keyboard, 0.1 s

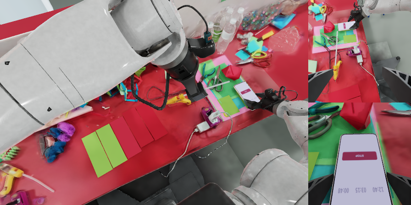R 522 864 449, -31 67 68, 91 0 41, 79. L 112 414 266, 50 86 13, 25 0 -97, 89. Camera 892, 0 90 44, 100 0 0

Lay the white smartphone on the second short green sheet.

R> f1 x41
